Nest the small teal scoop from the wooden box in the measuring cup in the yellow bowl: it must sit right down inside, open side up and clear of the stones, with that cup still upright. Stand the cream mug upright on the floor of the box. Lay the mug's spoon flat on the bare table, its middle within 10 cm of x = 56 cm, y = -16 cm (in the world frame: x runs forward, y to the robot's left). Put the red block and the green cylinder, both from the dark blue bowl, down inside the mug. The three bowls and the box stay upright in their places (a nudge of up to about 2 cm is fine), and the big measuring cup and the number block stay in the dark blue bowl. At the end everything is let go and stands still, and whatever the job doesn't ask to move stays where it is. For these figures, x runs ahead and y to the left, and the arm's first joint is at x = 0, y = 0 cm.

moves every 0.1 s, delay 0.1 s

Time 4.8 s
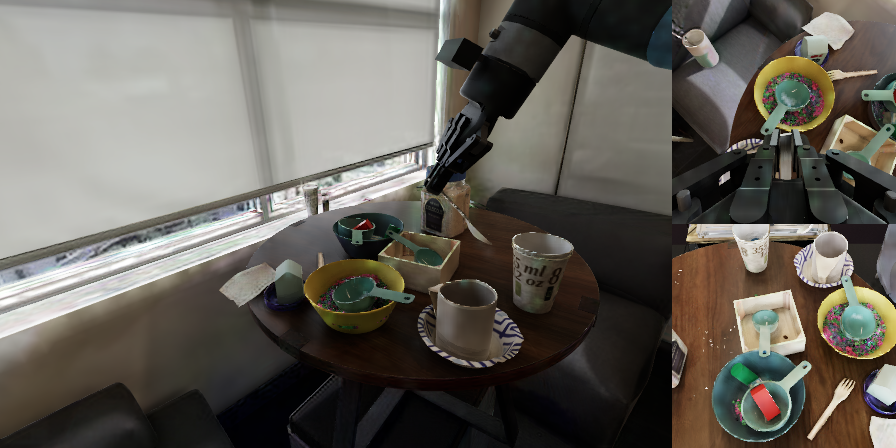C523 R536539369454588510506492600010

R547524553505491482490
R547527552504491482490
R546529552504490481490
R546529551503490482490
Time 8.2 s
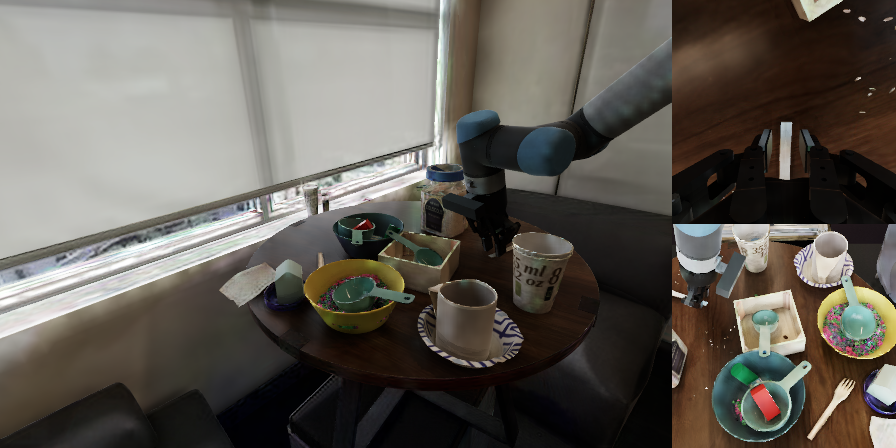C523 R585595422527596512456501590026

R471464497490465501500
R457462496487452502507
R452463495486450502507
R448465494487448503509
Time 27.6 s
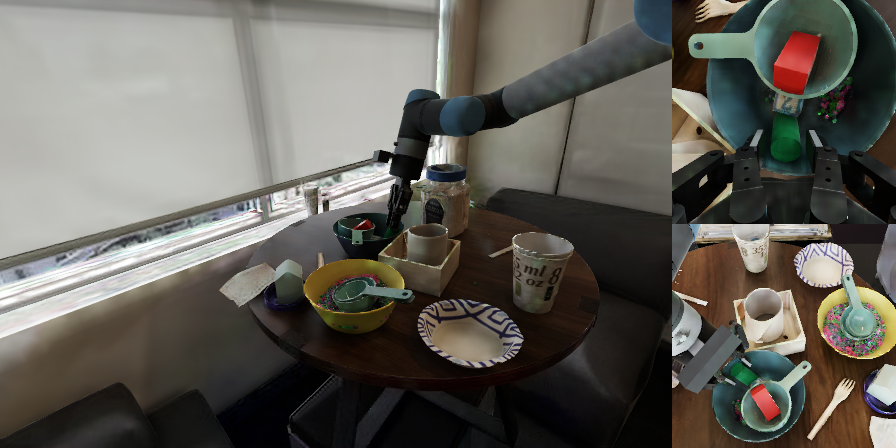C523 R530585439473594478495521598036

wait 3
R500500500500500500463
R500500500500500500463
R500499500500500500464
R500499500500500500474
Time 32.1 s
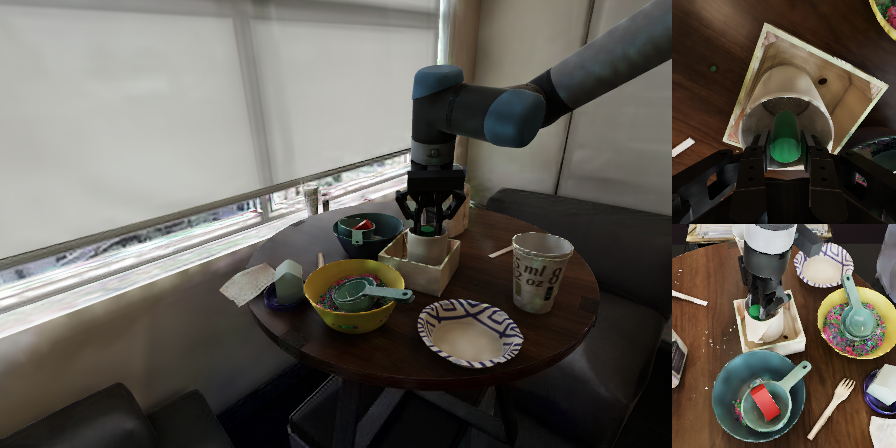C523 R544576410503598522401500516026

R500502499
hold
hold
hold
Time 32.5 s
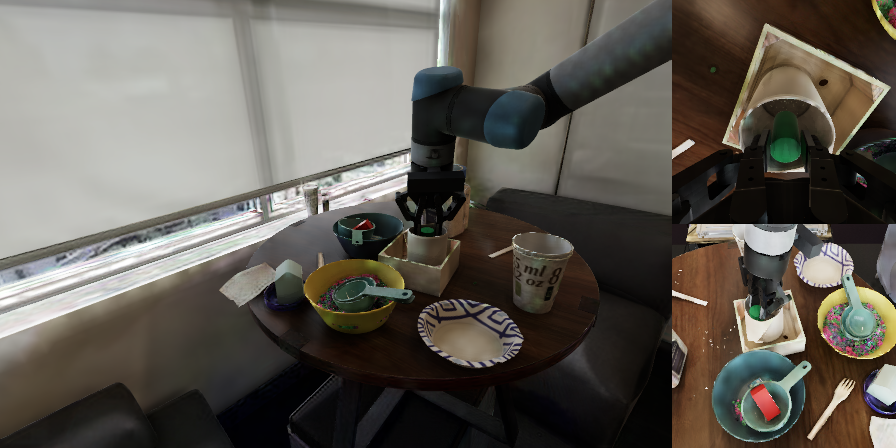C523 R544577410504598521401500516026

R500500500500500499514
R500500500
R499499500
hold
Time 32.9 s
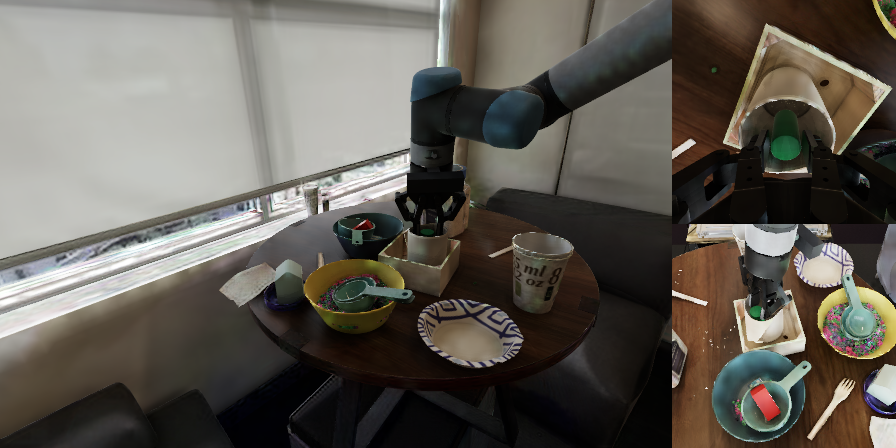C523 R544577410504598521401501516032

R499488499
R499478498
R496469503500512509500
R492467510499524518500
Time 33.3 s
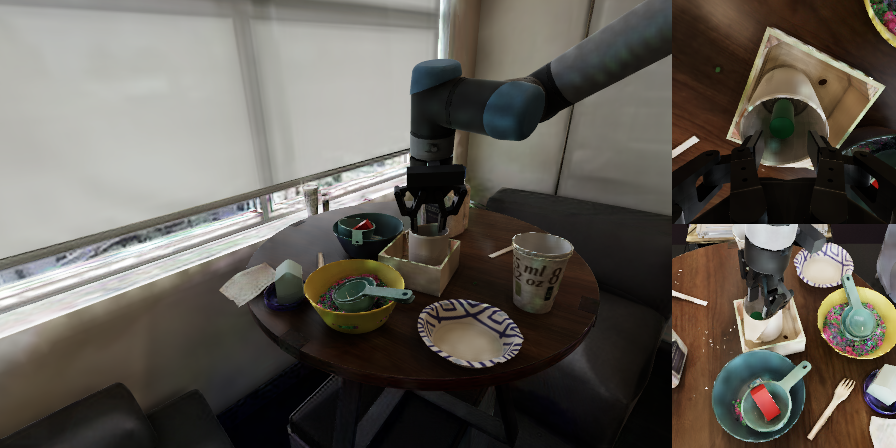C523 R543573410504598521401500517040

R486472523495538528500
R482479531492542531500
R480486538488545532500
R480489539486545531500
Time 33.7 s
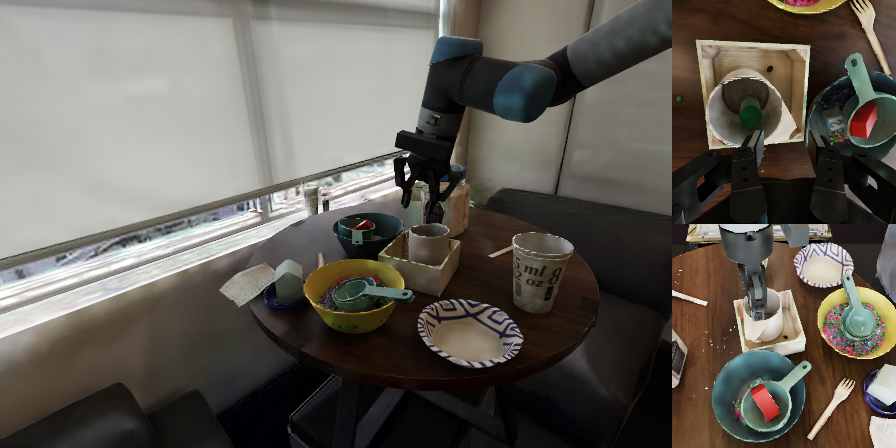C523 R538565417481597518423474558040

R480494540481544531500
R480498539478543531500
R478506536474541530500
R477512533472540529500
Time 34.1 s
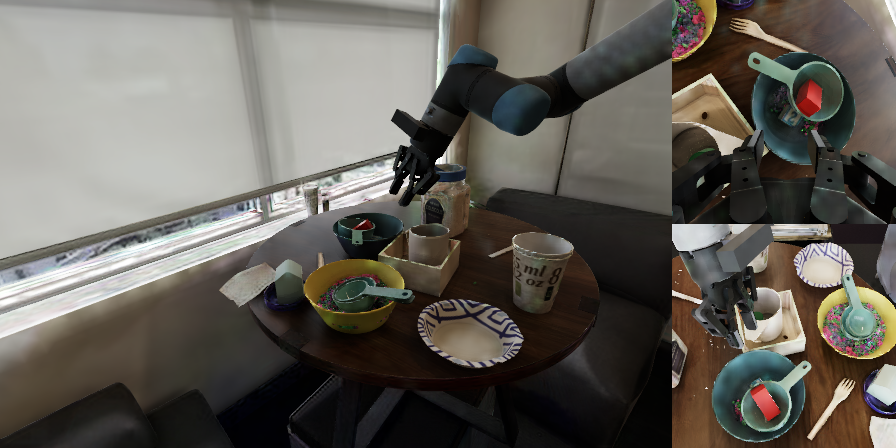C523 R531563431453587514477473594040

R480520524471535526500
R484523516473530523500
R492516507483517514500
R497507503493507506500
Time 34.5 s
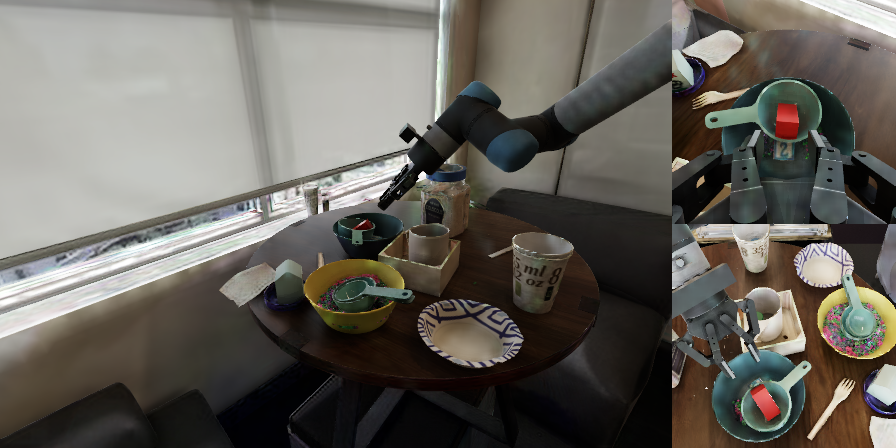C523 R524570438432573511522506597040

hold
R501500502
R501500502
hold
hold
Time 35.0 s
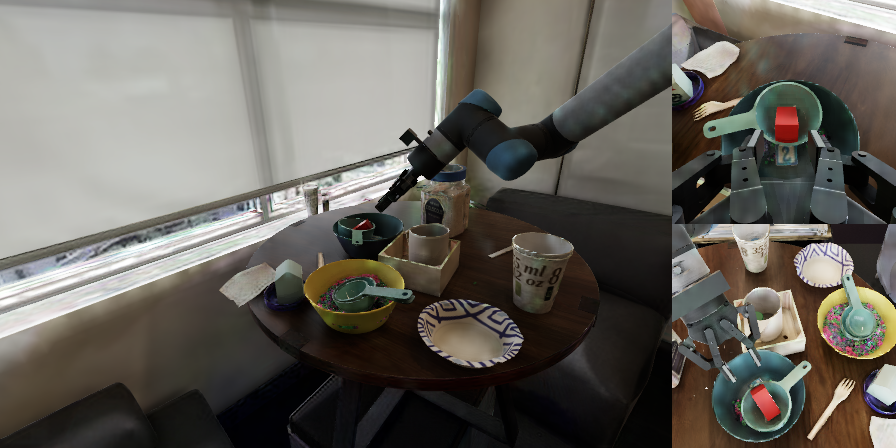C523 R523571439431571510525510596040

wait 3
R491510502
R482521503
R478525503
R480521502
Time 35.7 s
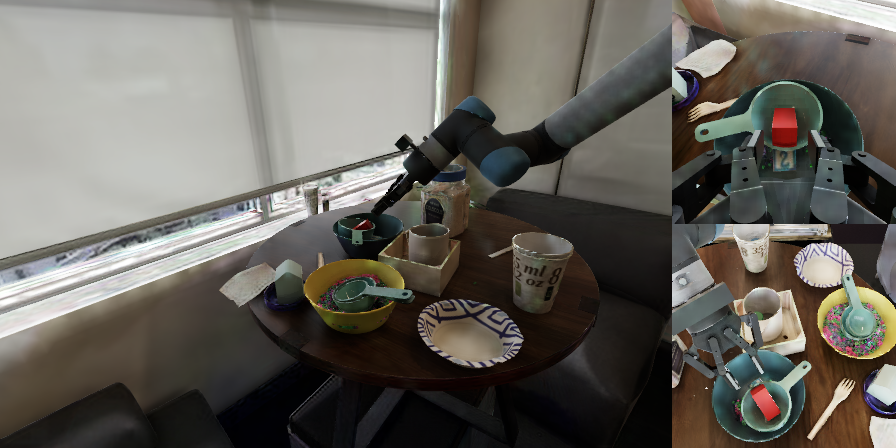C523 R520575440431571511525510596040

R484515501
R487512501
R492507500
R496503500
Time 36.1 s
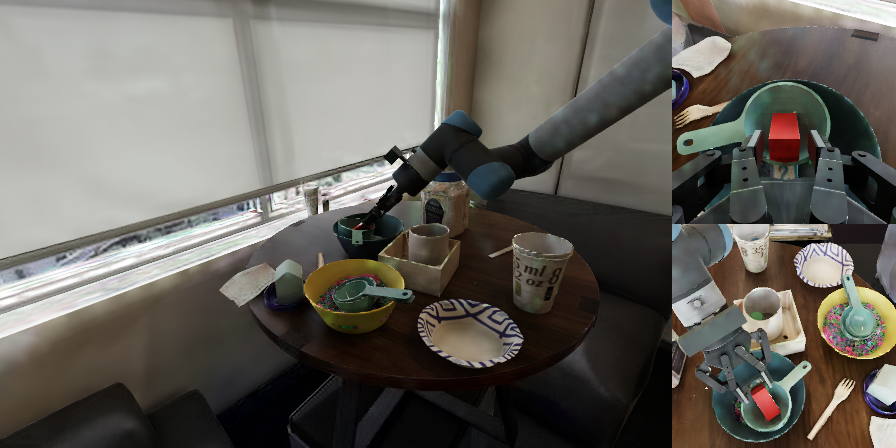C523 R515581441431571510525510596040

R498500499
hold
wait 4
R500500500500500499460
R500500500500500499460
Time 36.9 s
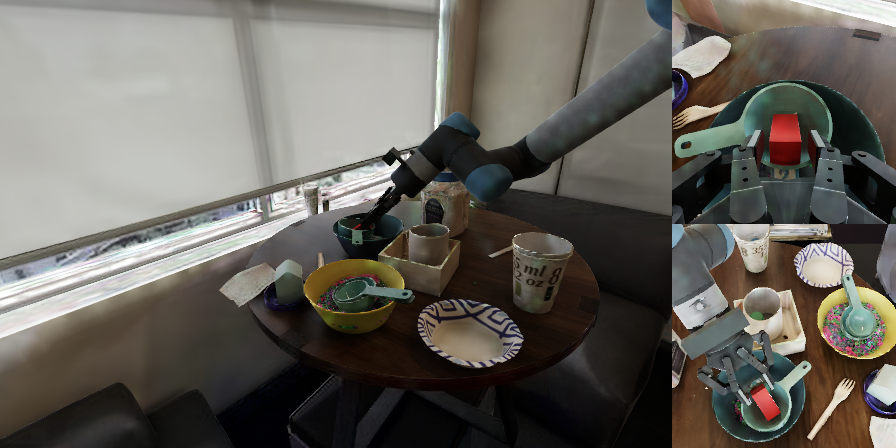C523 R514581440431571510525510596040

R500499500500500500460
R500498500500500500473
R498488500500500500473
R496479501500500500473
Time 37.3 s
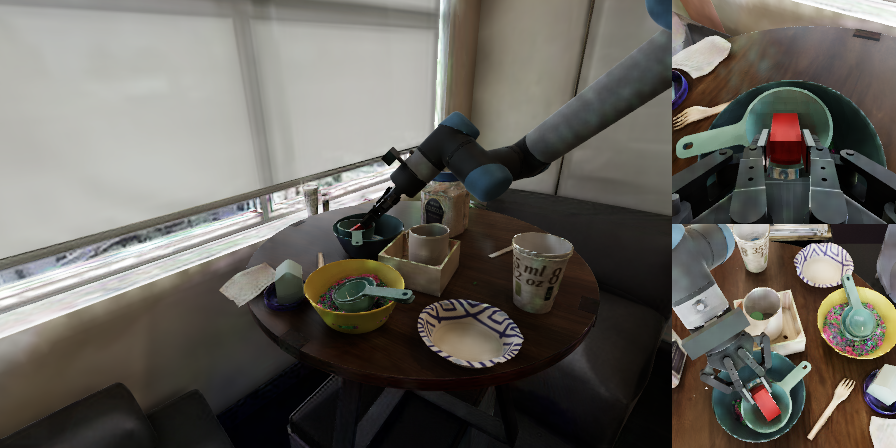C523 R514581440431572510525510596027

R493457502499501499490
R491443502497502498490
R510441483484514487490
R530451464473524478490
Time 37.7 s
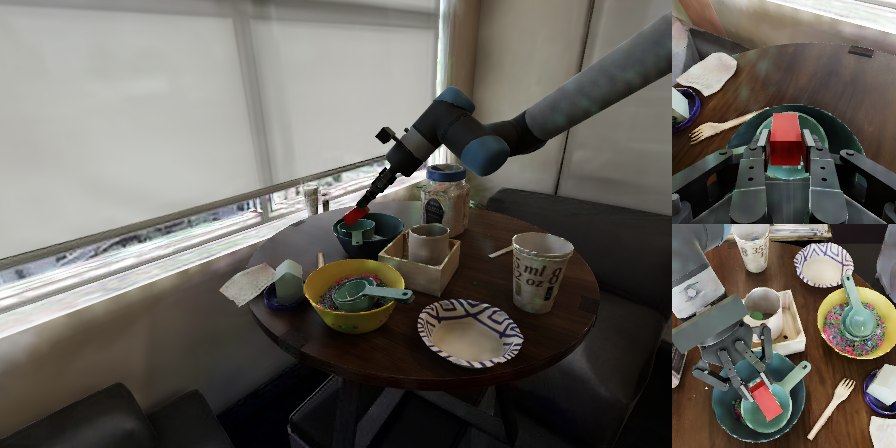C523 R512567441434574509528513595026

R548463448467534469490
R550469447470535468490
R553477445475538466490
R554482444479539466490
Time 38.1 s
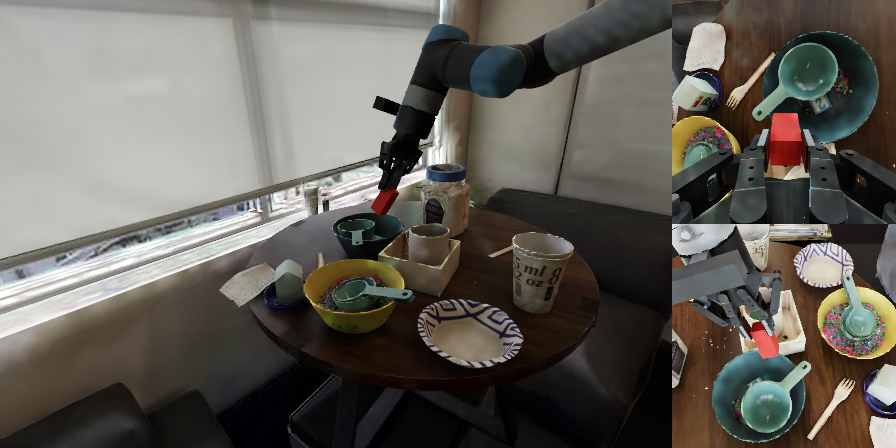C523 R528555423467594497569527567026

R544504454485536467490
R533521465488533470490
R516521484494519482490
R507509493498509492490
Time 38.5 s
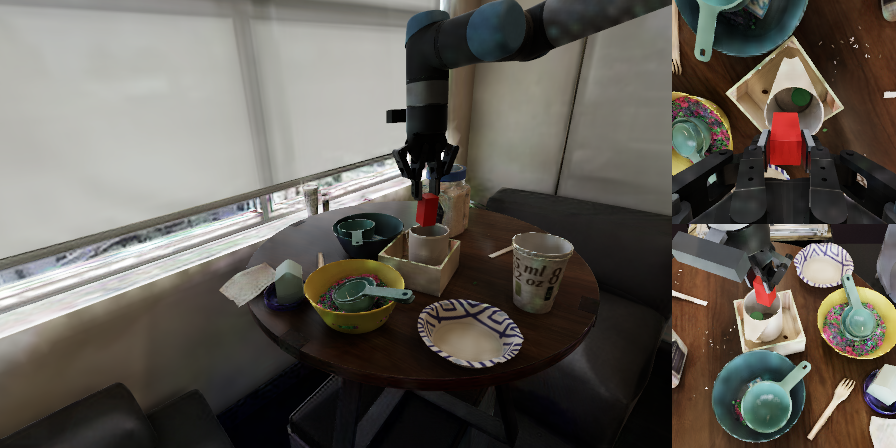C523 R542557408501599484596503527026

hold
hold
hold
hold
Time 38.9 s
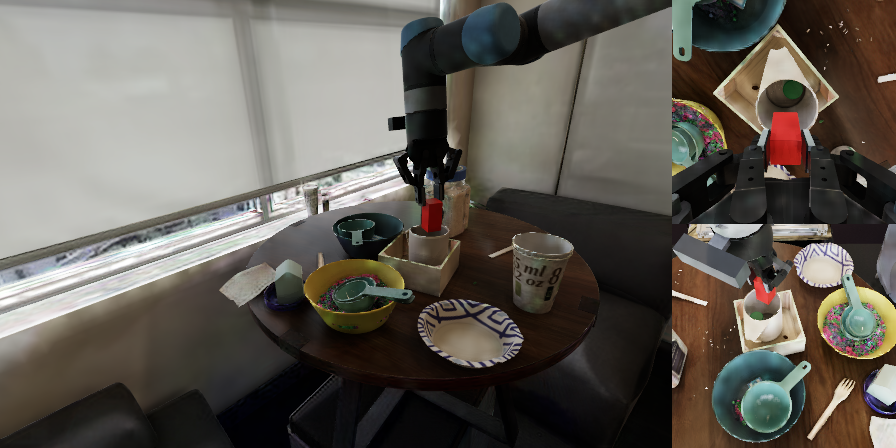C523 R543558407504599483597499523026

R501512500499500500490
R502525500
R502536499
R501537500
R501534500
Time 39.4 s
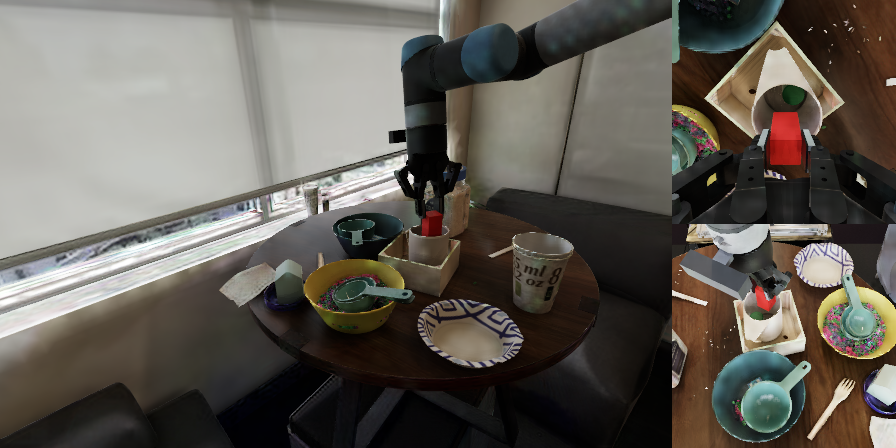C523 R544566407504598483597500523026

R501529500
R501522499
R501519499
R501512500
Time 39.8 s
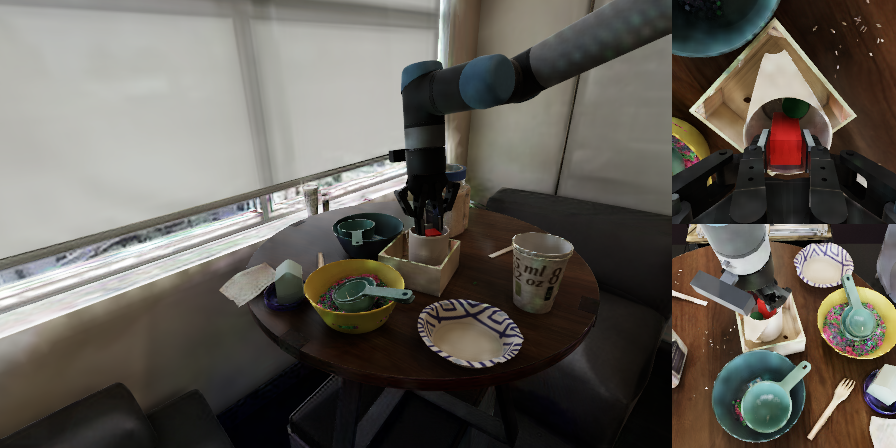C523 R544575407504598483597500523026

R501507499
R501503500
R501503499
R501502500
R501502500
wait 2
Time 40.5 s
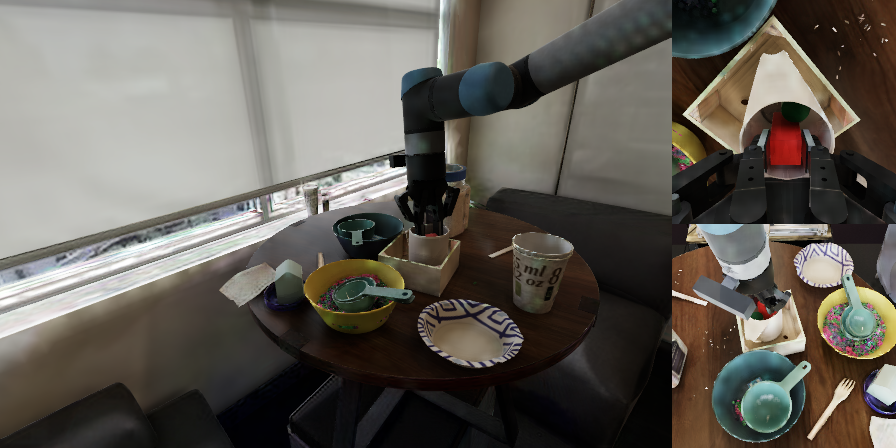C523 R544577407504598483597500523026

hold
hold
R500500500499500500514
hold
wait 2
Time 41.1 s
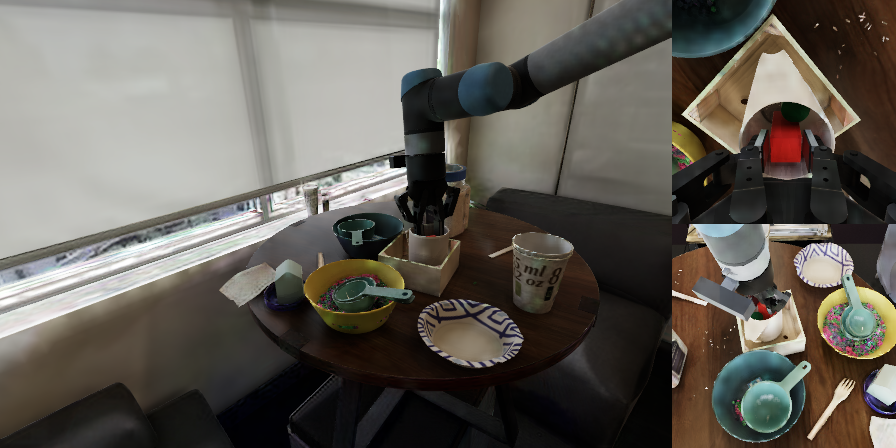C523 R544578407504598482597500523033

R500491501
R500482501
R500464502500500500514
R499452502501500500514
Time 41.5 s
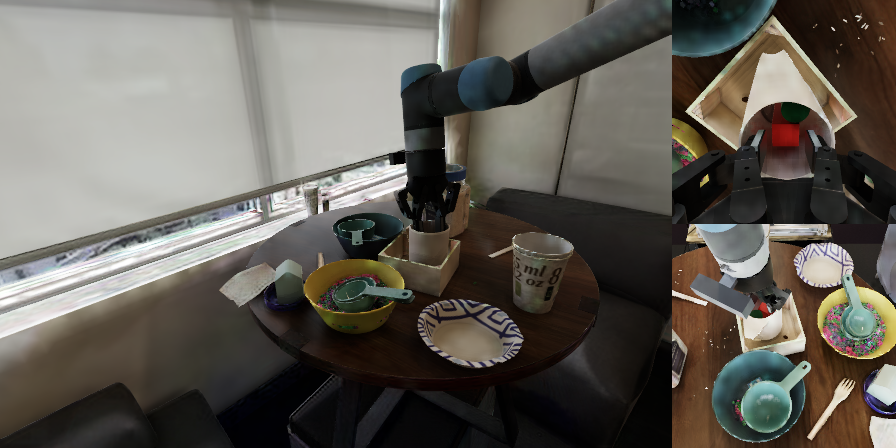C523 R544574407505598481597500523035

R499443502501500500534
R499444501501500500534
R500463500500499501534
R500481500501499501534
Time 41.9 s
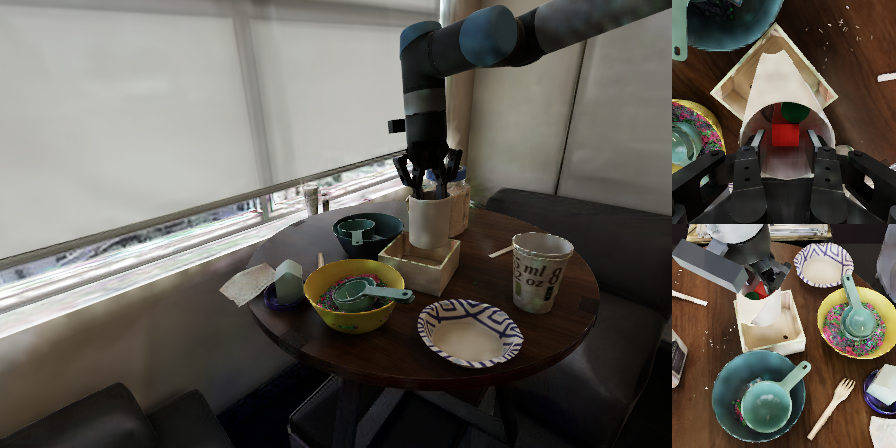C523 R544557407505598481597499523035

R500495500501500501534
R499495500501500500534
R499495500500500500534
R499495500500500500534
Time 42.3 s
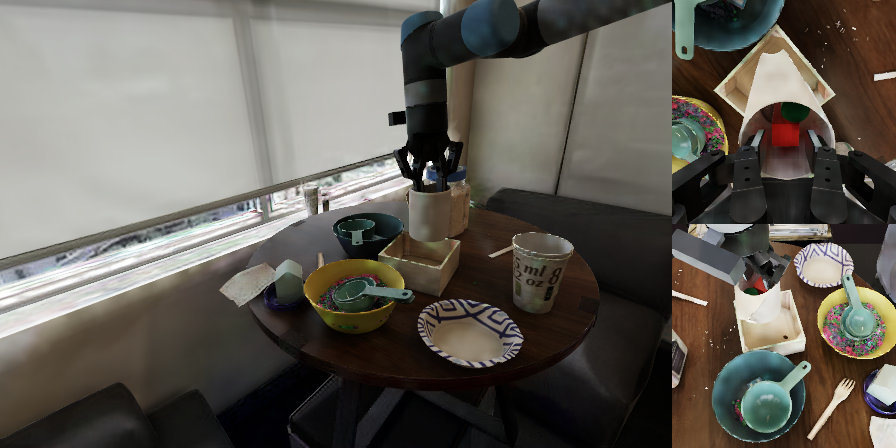C523 R544555407505598482597500523035

R500497500500500500534
R500499500500500500534
R500499500500500500534
R500499500500500500534
R499516499500500500534
R499533499500500500534
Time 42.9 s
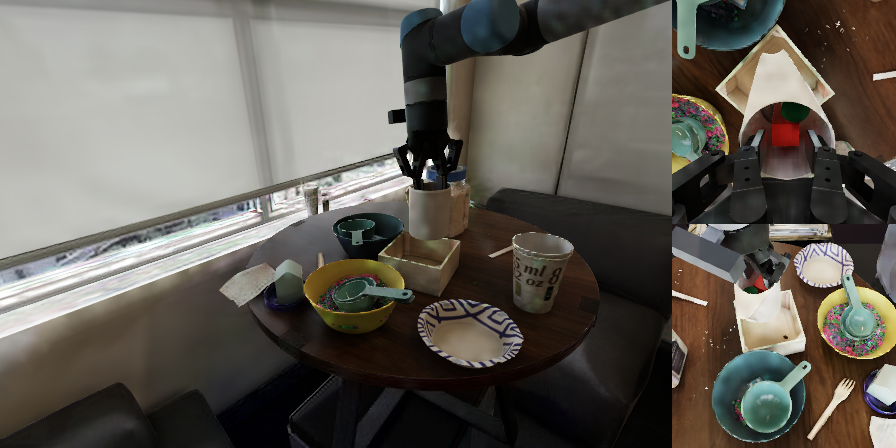C523 R544555407505598482597500523035

R499548499500500500534
R499549499500500500534
R499541499500500500534
R499531499500500500534
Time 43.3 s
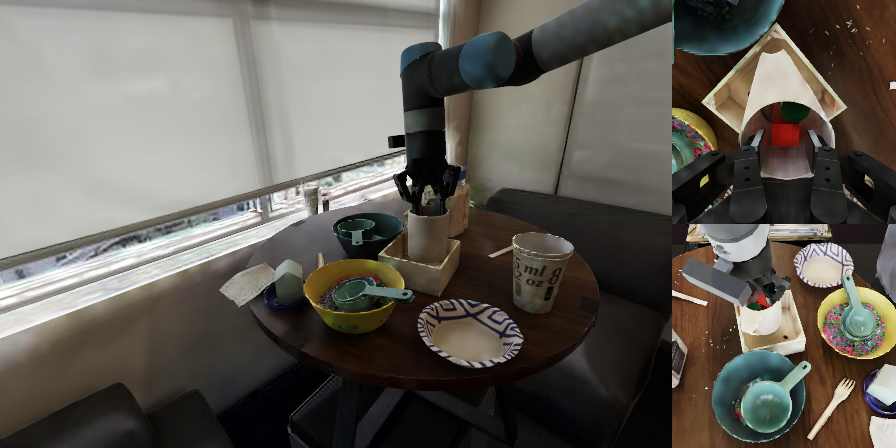C523 R543569407504598482597500523036

R499522499499500500534
R500519498499500499534
R500513498499500499534
R500508499500500499534
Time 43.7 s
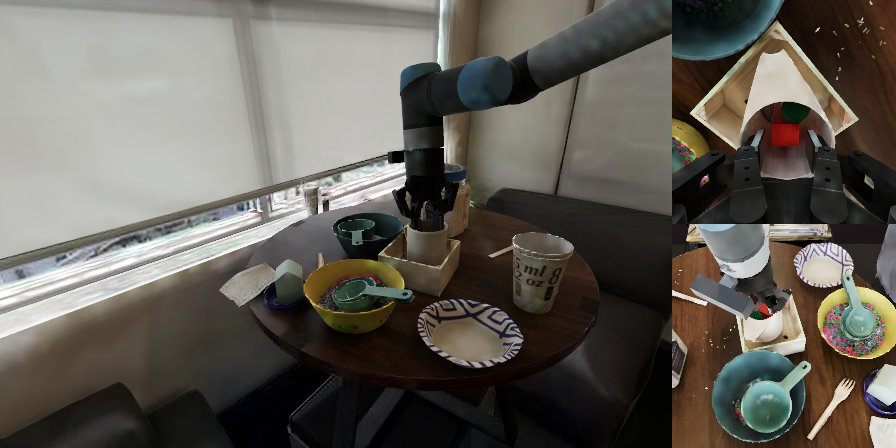C523 R543576407504598482597500523036

R500505499499500500534
R500505499499500500534
R501505498499500500534
R501505499500500499534
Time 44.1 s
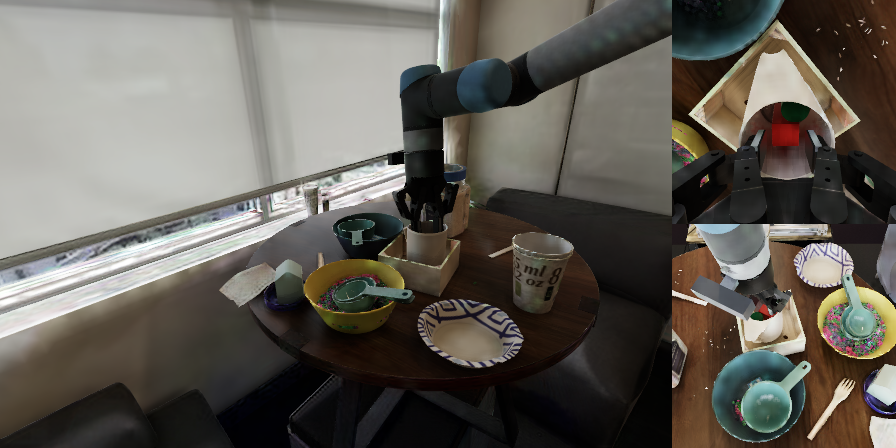C523 R543576407504598482597500523036

R501504499500500499534
R500502500500500500534
R500501500500500500534
R500500500500500500534
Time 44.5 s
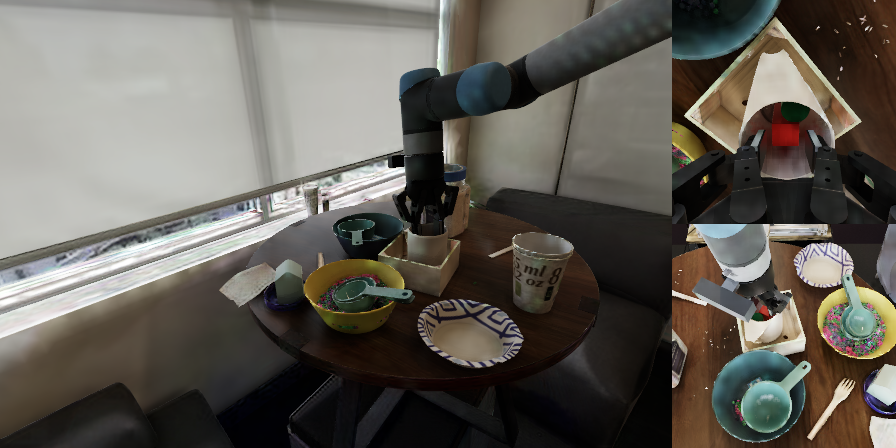C523 R543577407505598482597500523036

R500499500500500500534
R500500500500500500534
R500500500500500500534
R500500500500500500534
R500499500500500500534
R500500500500500500534
R500499500500500500489
R500499500500500500489
R500499500500500500489
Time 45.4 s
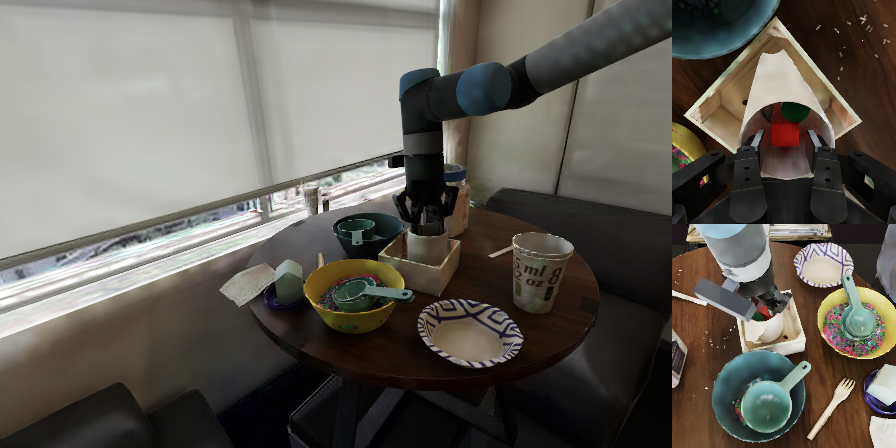C523 R543578407505598482597500523036

hold
R499490501
R499481502
R499462502
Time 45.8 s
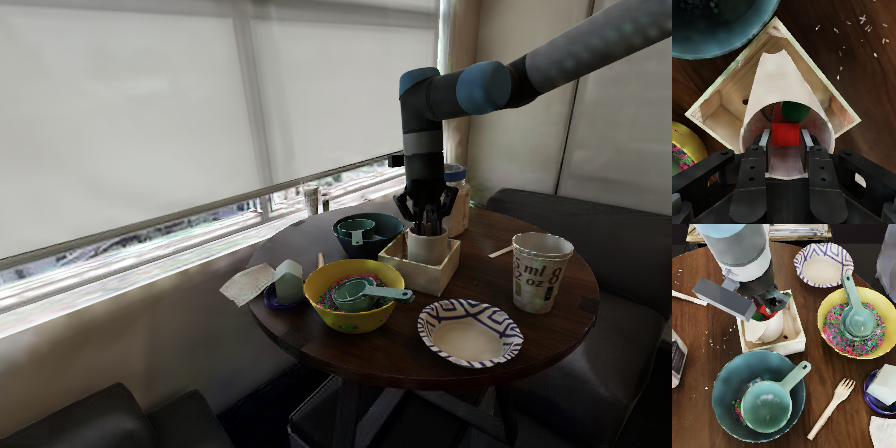C523 R543576407505598482597499523025

R500450502
R500500500
R500500500
R500508499
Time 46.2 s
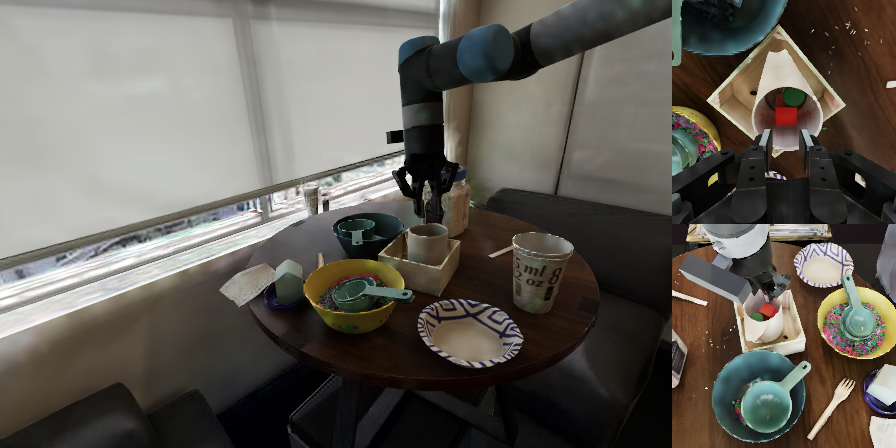C523 R543568407505598482597499523025

R499483501
hold
hold
R500486500500500500540
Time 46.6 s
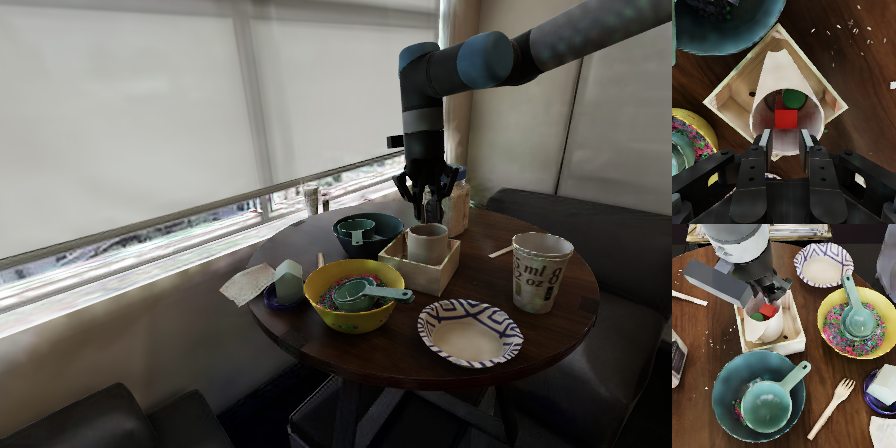C523 R543567407505598482597500523025

R500472500500500500540
R500461500500500500540
R500460500500500500534
R500474500500500500522
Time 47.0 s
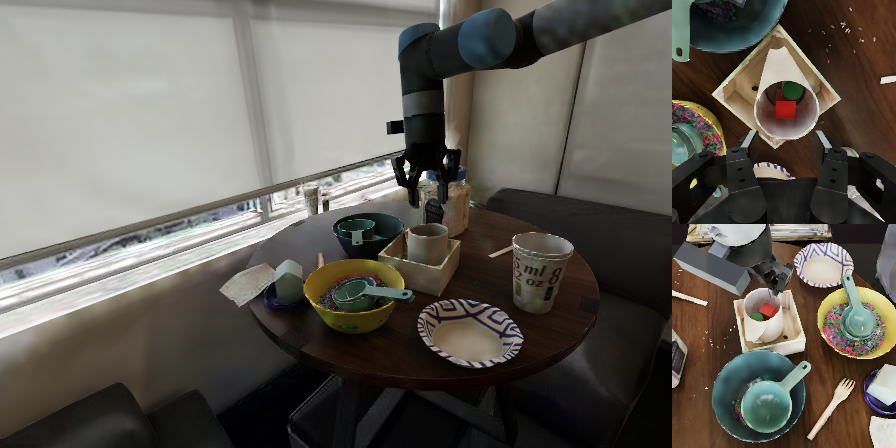C523 R543558407505598482597499523054

R500487500500500500510
hold
hold
hold
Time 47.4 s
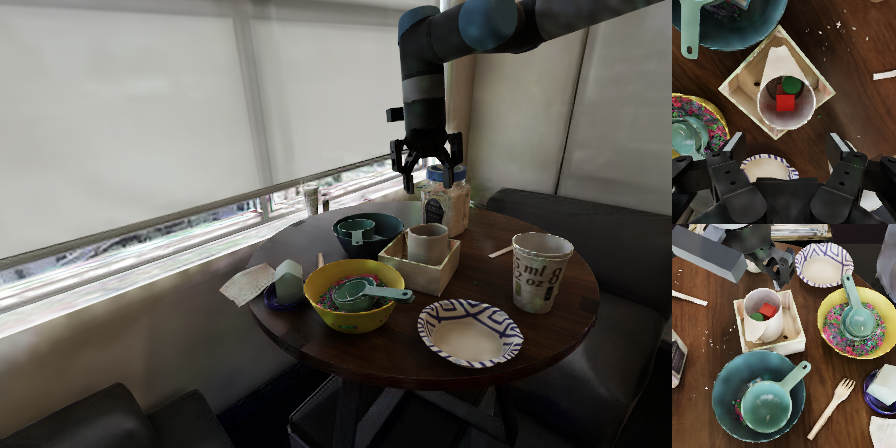C523 R543554407505598481597499523070

hold
hold
hold
hold
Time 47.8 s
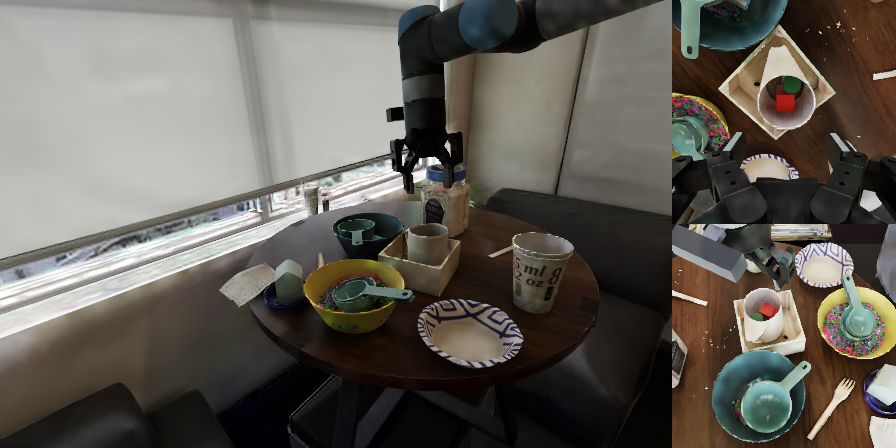C523 R543553407505598482597499523070

hold
hold
hold
hold
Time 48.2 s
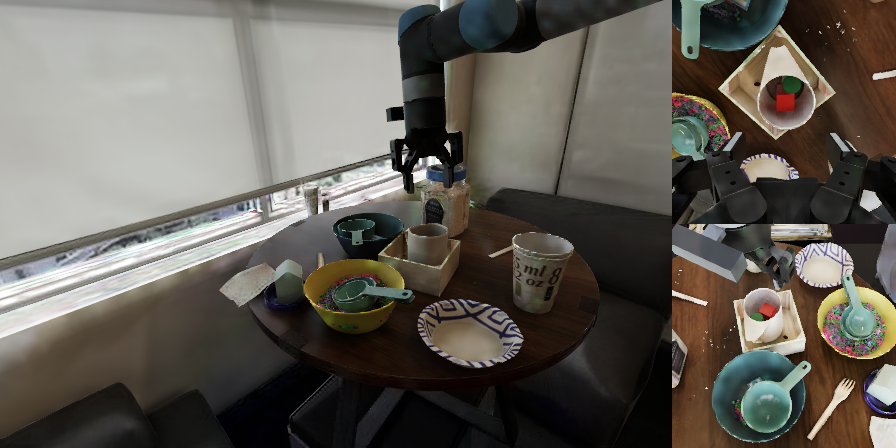C523 R543553407505598482597499523070

hold
hold
hold
hold
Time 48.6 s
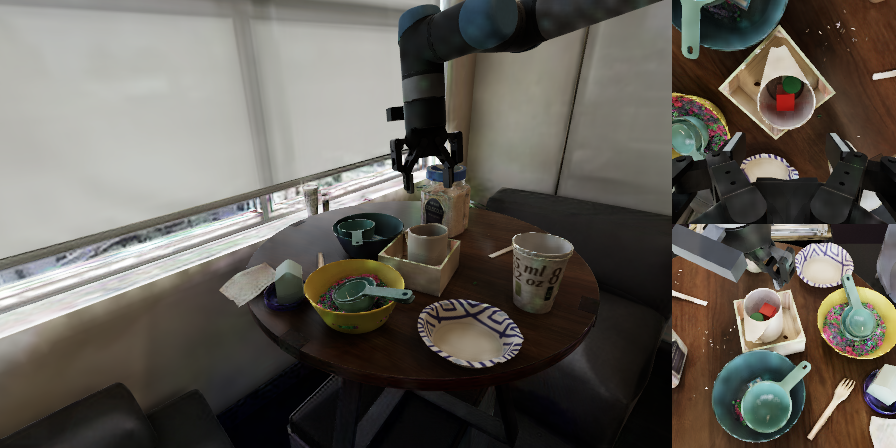C523 R543553407505598482597499523070

done
